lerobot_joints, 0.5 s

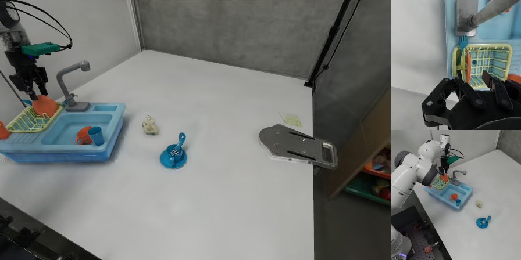R joints 21 65 27 -60 -26 106 -65, 570 430 158, -17 -13 -98, -90 -38 21, 52. Camera 218 -364 564, 68 29 -67, 39 -92 1
{"j1.pos": 21.4, "j2.pos": 64.7, "j3.pos": 27.2, "j4.pos": -59.7, "j5.pos": -25.9, "j6.pos": 105.8, "j7.pos": -64.9, "grip.pos": 59}

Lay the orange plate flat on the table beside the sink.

{"j1.pos": 21.7, "j2.pos": 65.2, "j3.pos": 27.1, "j4.pos": -58.9, "j5.pos": -25.9, "j6.pos": 105.6, "j7.pos": -65.1, "grip.pos": 0}
